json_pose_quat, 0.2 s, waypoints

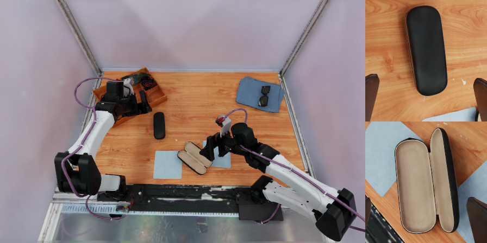R 172 -81 156, 44 72 -53, 64 -67 -38, 88. L 343 223 174, 63 -31 -71, -4 -93 37, 88. Camera -166 12 957, 50 2 -87, 2 -100 -1
{"right": {"position": [0.172, -0.081, 0.156], "rotation": [0.328, -0.842, -0.238, -0.357], "gripper": 0.088}, "left": {"position": [0.343, 0.223, 0.174], "rotation": [0.186, 0.923, 0.045, 0.334], "gripper": 0.088}}

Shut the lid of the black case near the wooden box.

{"right": {"position": [0.172, -0.082, 0.155], "rotation": [0.327, -0.842, -0.236, -0.358]}, "left": {"position": [0.347, 0.224, 0.174], "rotation": [0.185, 0.921, 0.048, 0.340]}}
